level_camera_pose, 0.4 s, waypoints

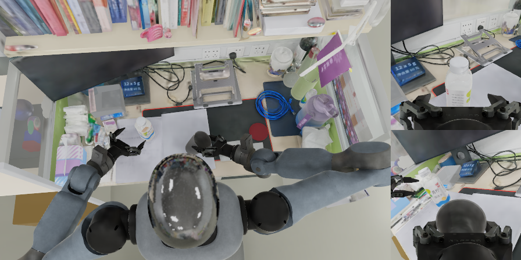R 5 1188 382, -81 43 40, 58 44 69, 83. L -256 1160 407, 44 53 73, 86 0 -52, 103. Camera 1299, -1 94 34, 100 1 0
R501797346419543540558544569083 L436790352544553573586500448103

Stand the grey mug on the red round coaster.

R531795354449556566586541531042 L436790352544553573585500448103
